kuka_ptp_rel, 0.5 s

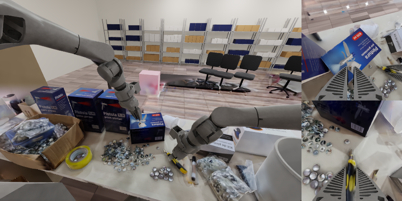R joints -13 -60 -101 -124 106 -39 -42, 193 -99 25, 31 22 -92, 58 -81 1, 27. L joints -33 34 133 -90 -127 44 6, 338 93 183, 23 -27 -94, -57 -82 9, 17. Base. Camera -229 25 635, 86 -1 -51, 0 -100 1

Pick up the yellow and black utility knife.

R: PTP_REL {A1 2.34, A2 -1.45, A3 0.97, A4 -2.66, A5 3.93, A6 -2.18, A7 -1.51}
R: GRIP(16.5)
L: PTP_REL {A1 0.71, A2 0.00, A3 0.00, A4 3.48, A5 -2.68, A6 3.39, A7 -3.29}
L: GRIP(0.0)
SET_base({forward 0.0, left 0.0, turn_left 0.11})
